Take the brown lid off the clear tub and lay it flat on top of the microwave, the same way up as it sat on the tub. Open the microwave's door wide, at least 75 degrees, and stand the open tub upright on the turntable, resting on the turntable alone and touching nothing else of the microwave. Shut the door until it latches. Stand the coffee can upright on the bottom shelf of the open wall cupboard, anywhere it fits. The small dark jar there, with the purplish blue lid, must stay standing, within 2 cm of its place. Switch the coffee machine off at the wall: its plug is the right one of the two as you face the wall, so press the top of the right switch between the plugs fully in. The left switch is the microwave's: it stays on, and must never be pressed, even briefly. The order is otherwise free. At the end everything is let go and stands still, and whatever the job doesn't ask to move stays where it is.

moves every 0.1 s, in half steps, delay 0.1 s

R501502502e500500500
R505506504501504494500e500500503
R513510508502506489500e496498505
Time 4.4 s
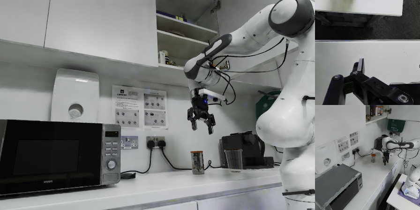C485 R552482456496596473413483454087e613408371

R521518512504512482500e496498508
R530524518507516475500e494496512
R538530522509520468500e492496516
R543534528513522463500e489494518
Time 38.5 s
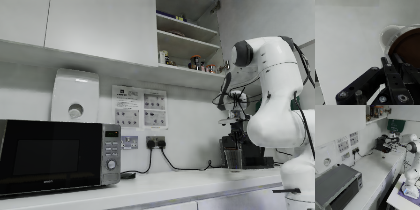C485 R621498535495599511460488591009e605408413

R501486492504496502492
R501464492498496501492
R502424476489496495492
R504382462481496491492
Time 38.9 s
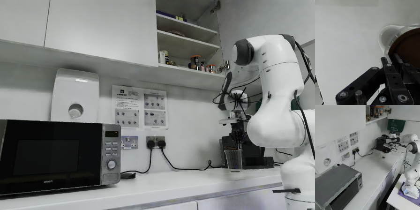C485 R621498535495599513460486591009e605407411

R508386470484496492492
R504406482492498493492
R503438490
R504460495
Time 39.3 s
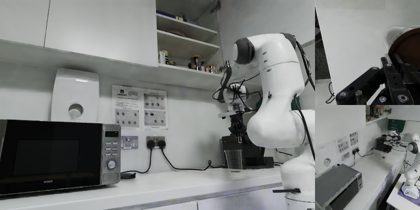C485 R621488531496600505458494591009e605407410

R504468495
R503468498
R502470499
R500476500
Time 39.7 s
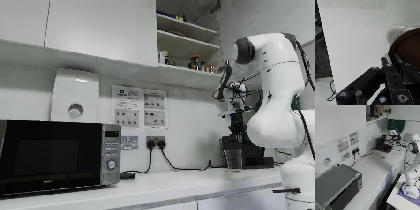C485 R622486530498600504458495591009e605407409

R500486497
R500494497
hold
hold
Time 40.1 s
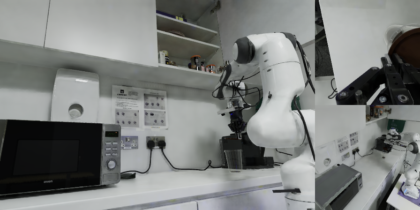C485 R622483530498600505458495591009e605407409

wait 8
R488502501e499500498
R455496510500496500492e495500504
R403488519502490499492e486502508
R340478528500486497492e478504514
R279466530502480496492e467504519
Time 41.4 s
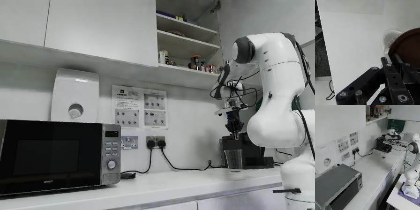C485 R614483531498600504455495589009e603407409

R232454520502476493492e459506525
R195450503504474492492e451510528
R282464501502482496492e463508527
R267464480502480496492e457510529
